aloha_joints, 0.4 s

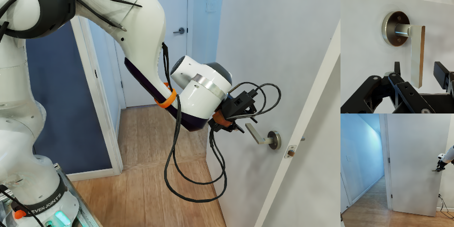R joints -36 16 3 -118 -105 174 20, 604 -325 976, 56 -47 -68, -52 45 -73, 52. Camera 24 -531 1411, 58 60 -56, 70 -71 -3
[-0.635, 0.276, 0.058, -2.068, -1.829, 3.038, 0.354, 0.60]

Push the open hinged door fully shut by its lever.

[-0.639, 0.432, 0.063, -1.926, -1.942, 3.026, 0.457, 0.60]
